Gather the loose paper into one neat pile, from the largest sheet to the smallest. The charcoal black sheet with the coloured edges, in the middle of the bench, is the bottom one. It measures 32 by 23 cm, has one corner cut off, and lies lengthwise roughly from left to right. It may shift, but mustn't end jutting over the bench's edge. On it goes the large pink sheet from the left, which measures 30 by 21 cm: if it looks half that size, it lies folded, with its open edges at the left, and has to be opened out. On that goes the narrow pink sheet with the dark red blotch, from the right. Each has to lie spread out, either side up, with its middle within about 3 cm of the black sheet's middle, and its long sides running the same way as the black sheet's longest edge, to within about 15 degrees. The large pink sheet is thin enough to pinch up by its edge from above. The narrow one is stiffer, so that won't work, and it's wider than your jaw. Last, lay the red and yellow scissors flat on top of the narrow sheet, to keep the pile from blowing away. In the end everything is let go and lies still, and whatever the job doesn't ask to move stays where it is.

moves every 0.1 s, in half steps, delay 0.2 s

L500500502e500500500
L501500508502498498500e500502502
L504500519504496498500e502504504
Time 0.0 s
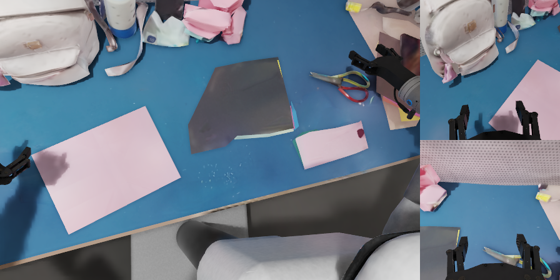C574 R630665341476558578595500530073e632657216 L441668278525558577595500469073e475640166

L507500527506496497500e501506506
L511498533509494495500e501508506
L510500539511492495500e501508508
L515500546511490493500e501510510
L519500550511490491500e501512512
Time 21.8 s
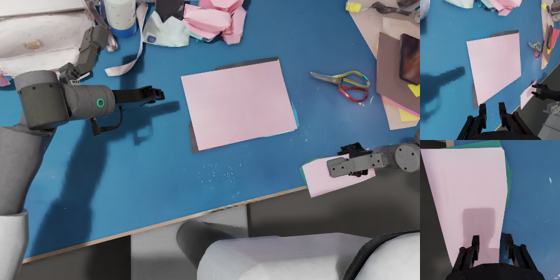C574 R642712278497599510473490596038e682592227 L510676307567568529568428512020e446641213

R511498447529502509500
R514500445531504507500
R514500445531502507500
R514502445529502509500
R515502449529504509500
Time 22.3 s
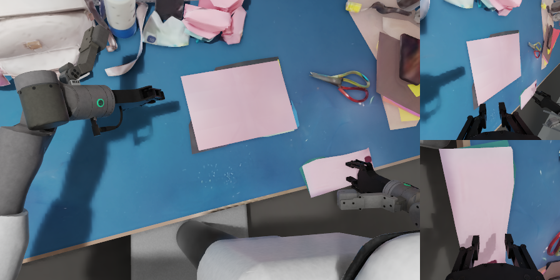C574 R644709270489590543477456587038e682579222 L510676307567568529568428512020e446641213

R513506453531502507500
R510510457531502507500
R510518463531500507500
R509522473531500507500
R506526479529500507500
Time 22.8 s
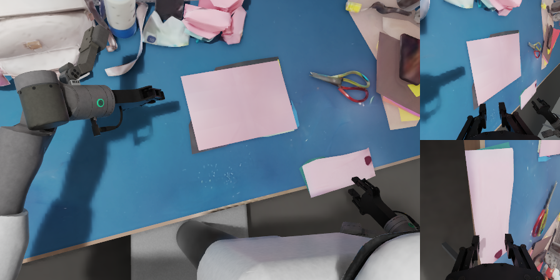C574 R646709261482567572484426565038e682588223 L510676307567568529568428512020e446641213

R504524484523500506500
R503520488520500504500
R503512494510500501500
R503512494510500503500
R504510498516502504500
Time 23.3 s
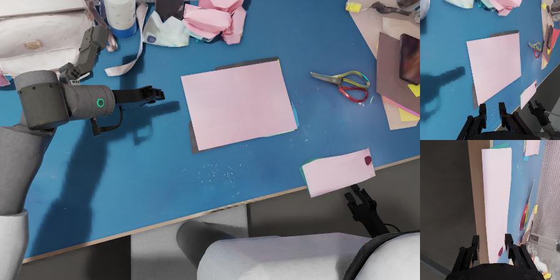C574 R647713258479550584488414549038e681605223 L510676307567568529568428512020e446641213

R503514494516500504500e487544473
R502514496518500504500e488538444
R509508495510502501500
R509504491
hold
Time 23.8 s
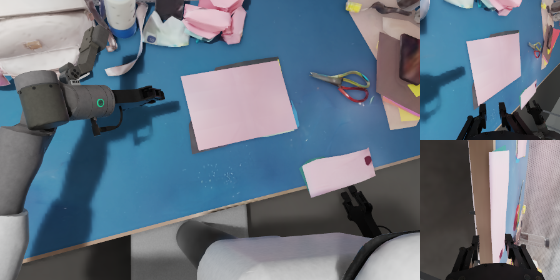C574 R647716257478537590491407536038e678614217 L510676307567568529568428512020e446641213

hold
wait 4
R494498518
R489498533500502500500
R483496547
R483496547502504500500
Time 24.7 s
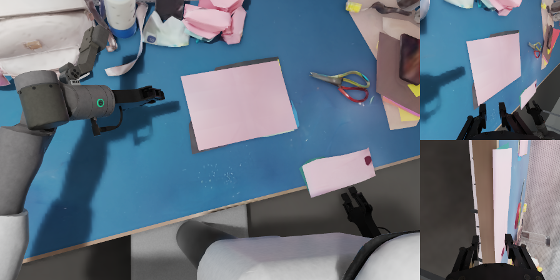C574 R646716260478538590491407537038e678613216 L510676307567568529568428512020e446641213

R488478535502504500487e507480495
R494460523500502500487e513464495
R499468508498500500476
R497480506500500500482
R498492504500500500480
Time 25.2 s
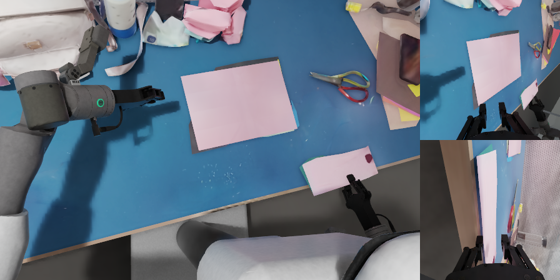C574 R644711267480537590492407536021e680610216 L510676307567568529568428512020e446641213

R498498502500500500489
hold
hold
hold
hold
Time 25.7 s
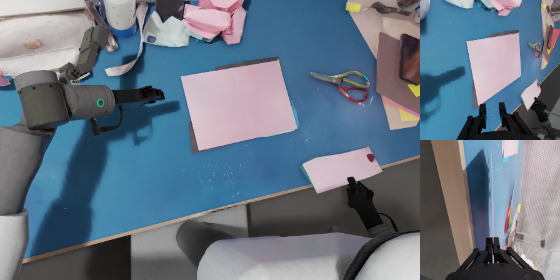C574 R644709268480537591491407536001e681606217 L510676307567568529568428512020e446641213

R495456514
R491410527
R496436520
R498480504
hold
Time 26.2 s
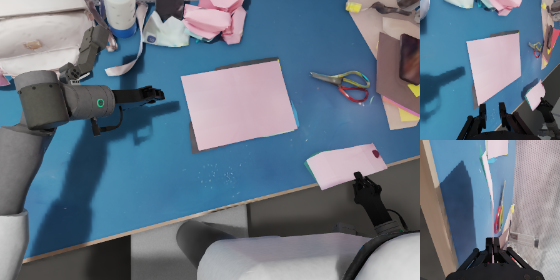C574 R642698271479537591491407536001e682600220 L510676307567568529568428512020e446641213

hold
hold
R477502514
R451502529
R433496544500500502500
R455494532
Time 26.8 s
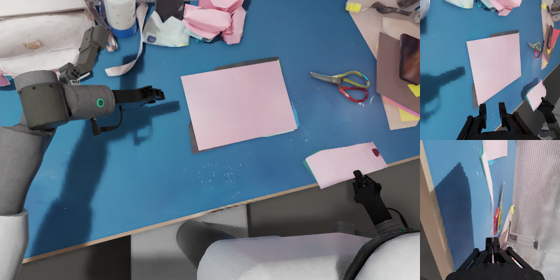C574 R640699272480538590491408537001e682599220 L510676307567568529568428512020e446641213

R455494532
R444498535500502500500
R431494543
R453494531
R455494532
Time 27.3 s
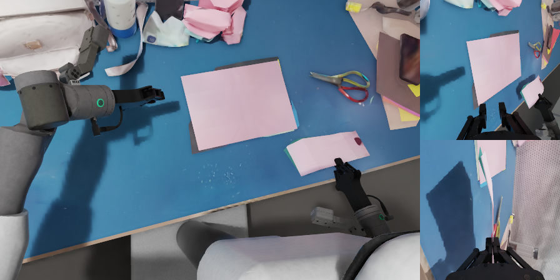C574 R626699280481540590490408539001e681604220 L510676307567568529568428512020e446641213

R444498537498500500500
R433494544
R455492532
R455494532
R444498537
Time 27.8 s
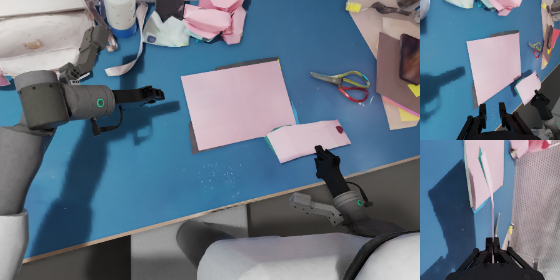C574 R613699288481541589491409540001e679612220 L510676307567568529568428512020e446641213

R431494541500500502500e476552498
R453494529e484536496
R457494530
R446500533
R433496542500500502500
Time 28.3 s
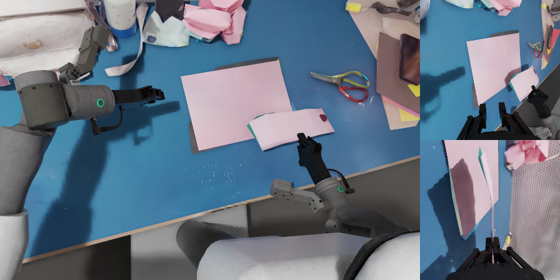C574 R600699296481542589490409541001e674623221 L510676307567568529568428512020e446641213

R455496530
R455494532
R446500535
R433494542500500500500e456552522
R455494530e467536509
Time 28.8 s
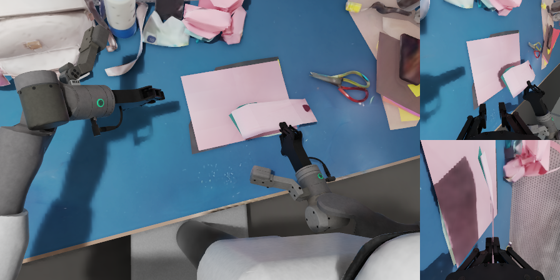C574 R587700303481543588491410542001e667633226 L510676307567568529568428512020e446641213

R459496532
R448502537
R433498542500502502500
R455498528
R474524517
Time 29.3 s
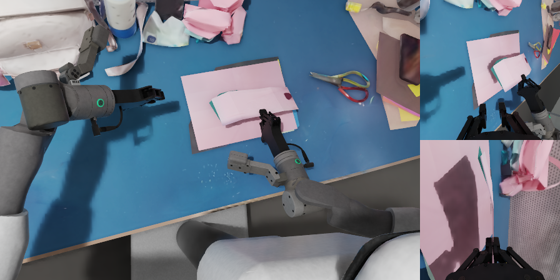C574 R573700311483545588491410544001e658642230 L510676307567568529568428512020e446641213

R487558513e466530474
R491548507e471526471
R501530494486502497516
R501514494476500496516
R503496486474498495527
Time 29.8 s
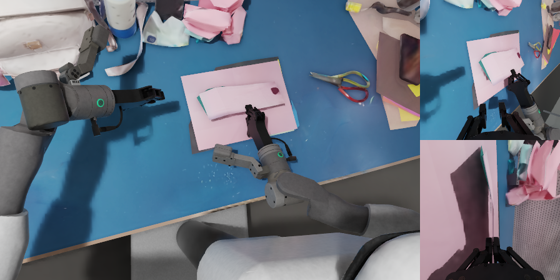C574 R570709313483548586491412547004e652647231 L510676307567568529568428512020e446641213

R507486475473498493518
R505474472469498493519e517478532
R502460482468500495511e514474542
R500448496468502495506
R497440506467498493500
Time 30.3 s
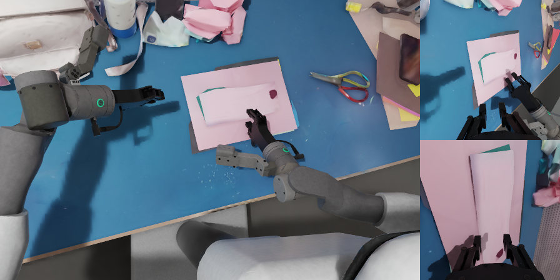C574 R571708306486570570486429569036e655642238 L510676307567568529568428512020e446641213

R496452516484498496500
R498474520e499494510
R500498504
hold
hold
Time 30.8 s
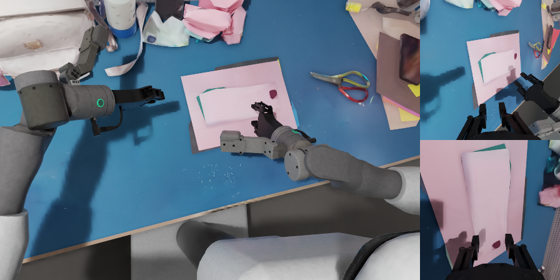C574 R571700306489582556484443580039e656635250 L510676307567568529568428512020e446641213

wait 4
R519500510502484496500
R538502520505468490500
R554502526505466486500
R550498527507466487500
R547496529507466489505e542456480
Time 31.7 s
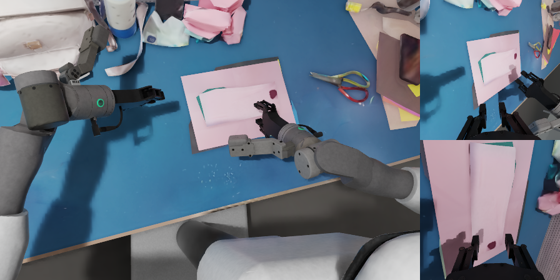C574 R576701308482582555465443574039e662631247 L510676307567568529568428512020e446641213

R548500525505466486505e536458480
R548502525507466487505
R544500525507464489500
R544498525507466487500
R544500525507466487500
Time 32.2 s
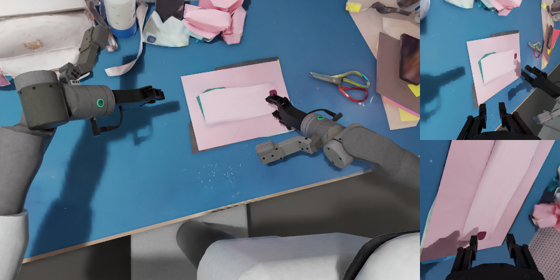C574 R585701313473581552440444557044e670621244 L510676307567568529568428512020e446641213

R540500522505464486500
R542500524505466486500
R538498524507466489500
R538498522507466489500
R538500522507466487505
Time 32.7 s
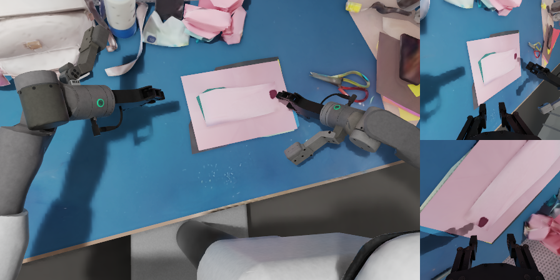C574 R595701318465582545417450526045e675612243 L510676307567568529568428512020e446641213

R538498524507466487505
R536498522505466488500
R536498522505466488500
R536500522505464486500
R534500522507464489500
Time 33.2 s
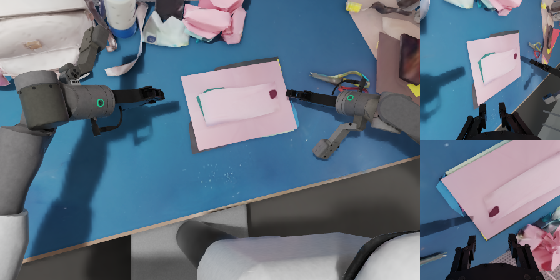C574 R603702322460584536409459493049e675609245 L510676307567568529568428512020e446641213

R530498521507466489500
R532498519505466488500
R530496521505464488505
R532498521505466488505
R530498521505466490500
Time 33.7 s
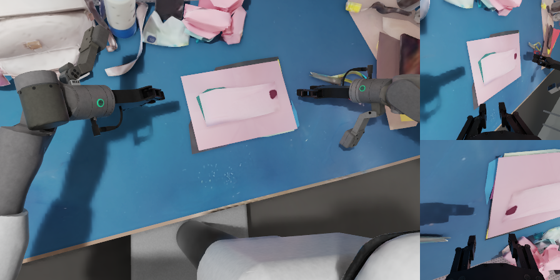C574 R611702326459587527412470463050e675607248 L510676307567568529568428512020e446641213

R532498521505464488500
R534498524505464488500
R532498523507466489500e490500521
R534498524507466489500e490500519
R532498521505464490500
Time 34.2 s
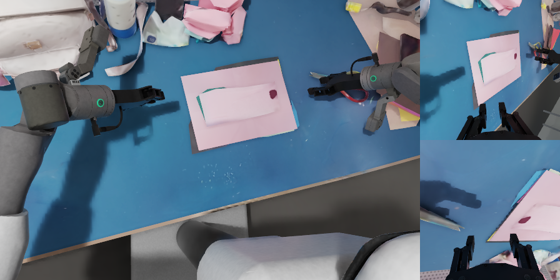C574 R620703331462591517429483432053e672606254 L510676307567568529568428512020e446641213

R534498524505464488505
R536498526507466489505
R538498524507464491505
R542498524505464488500e480474536
R544498527505466486500e478470540
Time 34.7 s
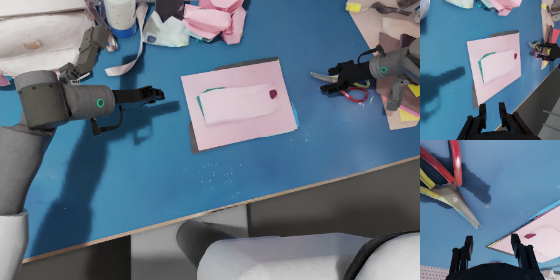C574 R629704335466594509455493411058e668604260 L510676307567568529568428512020e446641213

R544496527505466488500
R528496517503480492500
R517510512502490496500
R509518507502492498500e484490520
R510522501500494498500e482488522
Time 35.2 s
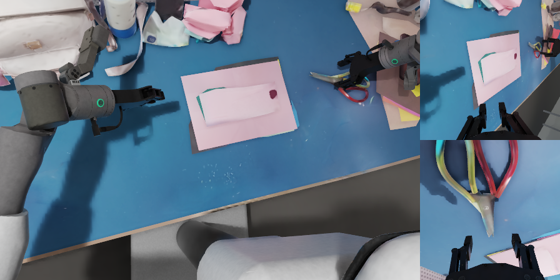C574 R637704340472596505476498403059e664601266 L510676307567568529568428512020e446641213

R514514503500492496500
R509510507500494496500
R506512505
R504514500500496500500
R506514499500496500500e484488516
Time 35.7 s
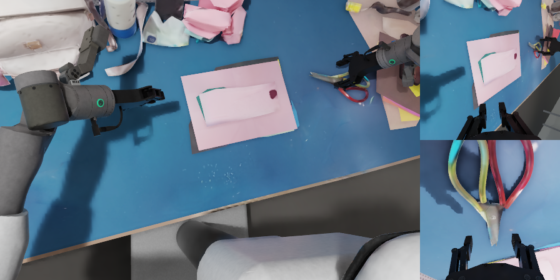C574 R639708341474596505481500402059e661600270 L510676307567568529568428512020e446641213

R506512499500496498500e482482520
R510502503500496496500
R504498502
hold
hold
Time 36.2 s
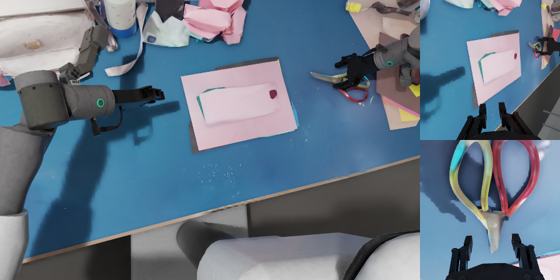C574 R641711341474597504484500401059e658599273 L510676307567568529568428512020e446641213

hold
R500510500
R500524498
R501532494
R500528496e480508514
R500516498500498500460e485500513
R506504499500496496460
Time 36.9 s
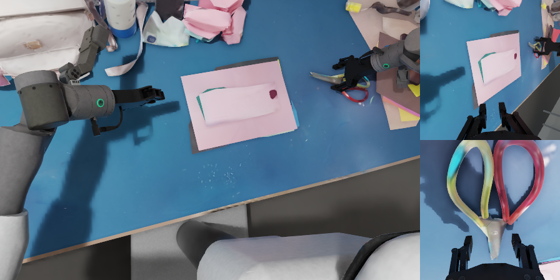C574 R640716341473596504483500401059e656601274 L510676307567568529568428512020e446641213

R502498504500500498460
R500500502500500500467
R500500500500500500467
R500500498500500500467
R510456497
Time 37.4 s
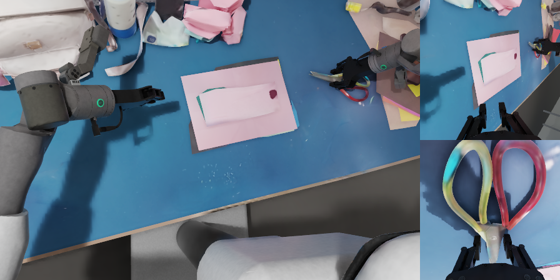C574 R641716341474597504485500401034e656600275 L510676307567568529568428512020e446641213

R522410498
R517428508
R501474506
hold
hold
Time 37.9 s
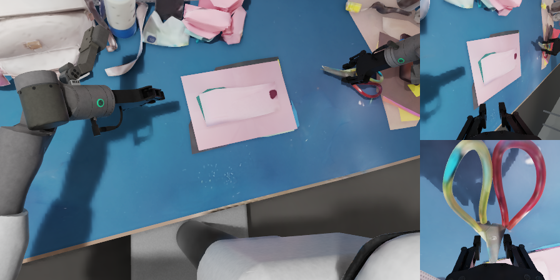C574 R643705341474597504484500401034e660594272 L510676307567568529568428512020e446641213

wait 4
R482500494500516500490
R463500490500534500490
R449498487500538502490
R449496487500536502490
R453496487500536502490
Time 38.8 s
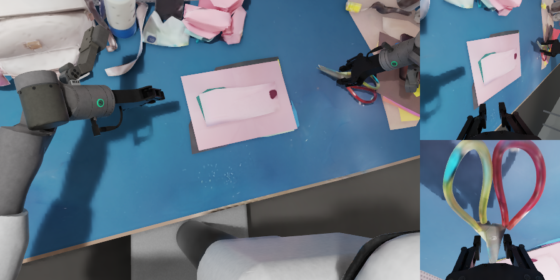C574 R639706339476597508468500405034e662592270 L510676307567568529568428512020e446641213

R455498487502536502490
R457500488502536502490
R460502482498536502490
R461502484498536502490
R461502486500536502490
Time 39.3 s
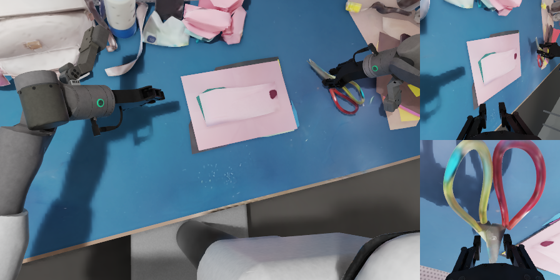C574 R629705337480597517437501422034e665592267 L510676307567568529568428512020e446641213

R461502486500536502490
R463504484500536502490
R465504484498536502490
R465504484498538500490
R463502488500536500490
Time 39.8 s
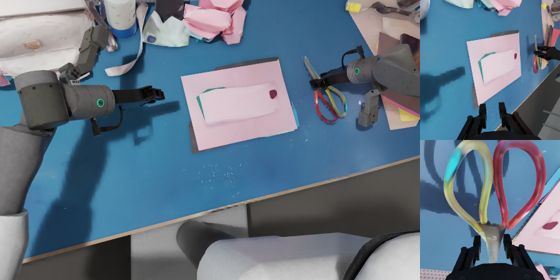C574 R620705334488597523412500453034e666597265 L510676307567568529568428512020e446641213

R459502488500534502490
R463504488500536502490
R463504488500538502490e487530505
R465504486498538502490e487532507
R461504484498536502490
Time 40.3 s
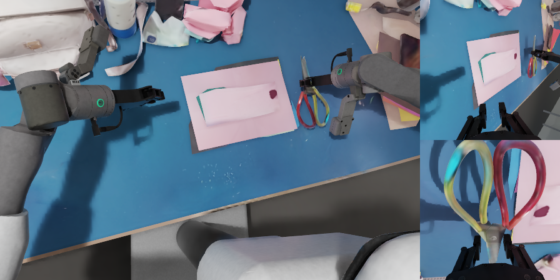C574 R613705332497596526401501487034e664601267 L510676307567568529568428512020e446641213

R463504486500536500490
R463502486500536502490
R463504486500536502490
R463504488500538502490
R461504486498538502490
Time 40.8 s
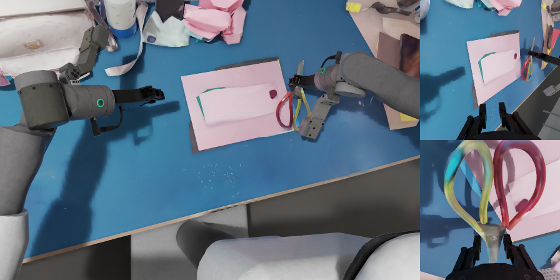C574 R605705329506596526403500523034e659607270 L510676307567568529568428512020e446641213

R463502486498538500490
R463502488500538500490
R461504486500536502490
R461504484500536502490e463498528
R463504486498538502490e459492532
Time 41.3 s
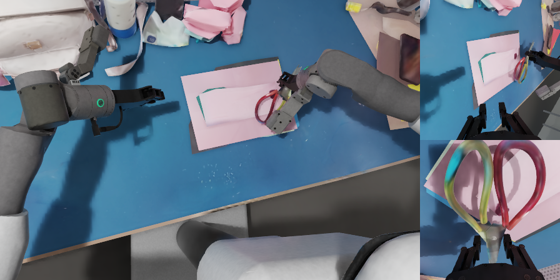C574 R597705327514596523415500552034e652612274 L510676307567568529568428512020e446641213

R464498494500538500490
R463498492500538500490
R457502486500538500490
R457504484500538500490e451492527
R455504483498538502490e449486529
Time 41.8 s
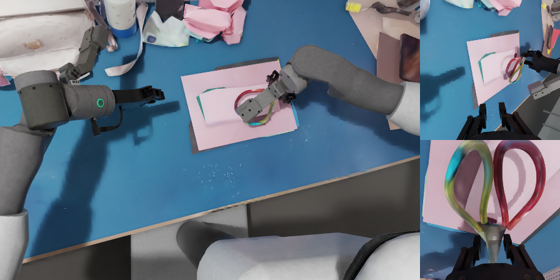C574 R589705324521596516439500579034e642613280 L510676307567568529568428512020e446641213

R460498494502536498490
R461510492502532500490
R463520488498526500490
R471524485498522500490e461500512
R481514490498512502490e473488511
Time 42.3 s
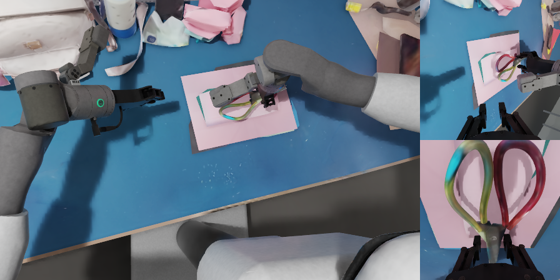C574 R579706321525596509467499594034e631613285 L510676307567568529568428512020e446641213

R498510504
R500514504
R496520498
R497520494e485490507
R498516496e485484509
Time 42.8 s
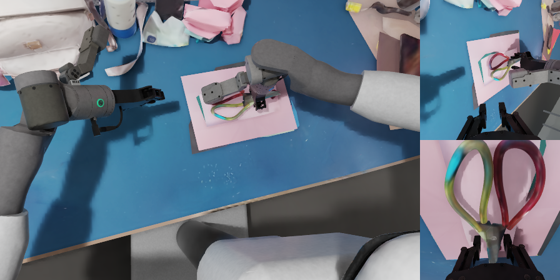C574 R576711320525597507474500597034e625613286 L510676307567568529568428512020e446641213

R503510506
R500512504
R496510498
R497508494
R496504496e494492503
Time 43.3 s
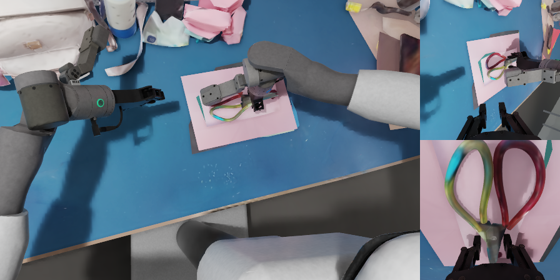C574 R576714320525597507475500597034e623612287 L510676307567568529568428512020e446641213

R498504496e494492503
hold
hold
hold
hold
